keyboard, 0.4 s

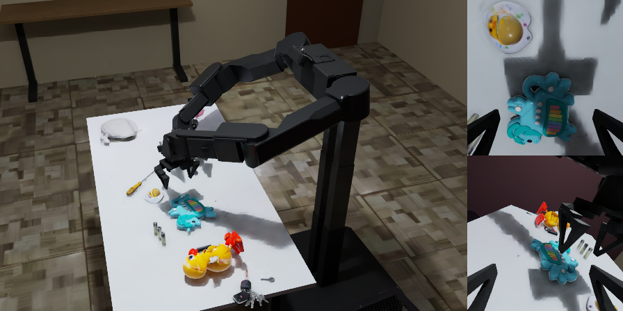R -147 1093 1591, 34 0 -94, -88 -34 -32, 99. L -194 1103 1457, -1 100 0, 78 0 63, 98. Camera 1202, 0 56 83, 100 0 0

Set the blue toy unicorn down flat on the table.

L> z2
